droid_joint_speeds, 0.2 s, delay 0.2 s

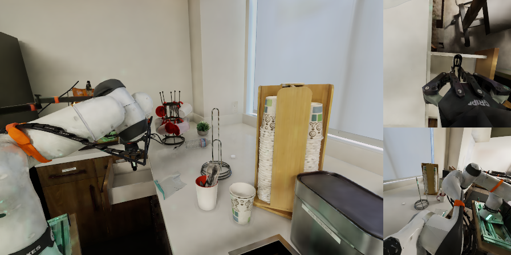R joints 3 72 67 -88 -69 98 5, 429 475 18, -5 -21 -98, -97 23 0, 22. Camera 144 -561 511, 55 80 -26, 82 -58 -5

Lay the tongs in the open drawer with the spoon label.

[0.31, 0.25, -0.14, 0.40, -0.07, 0.07, -0.06, 1.00]
